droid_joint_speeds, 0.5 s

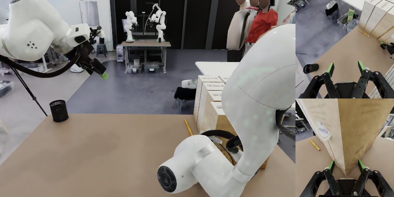R joints 65 11 -19 -146 -80 116 156, 433 -254 31, 68 -60 -41, -66 -75 0, 81. L joints -67 -31 45 -131 21 146 5, 551 214 334, 50 -37 -78, -59 -81 0, 81. Camera -159 -14 580, 90 4 -43, 5 -100 0

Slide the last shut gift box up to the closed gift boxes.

[0.00, -0.04, 0.00, -0.03, 0.00, -0.01, -0.01, 0.00, 0.00, 0.00, 0.00, 0.00, 0.00, 0.00, 0.00, 0.00]
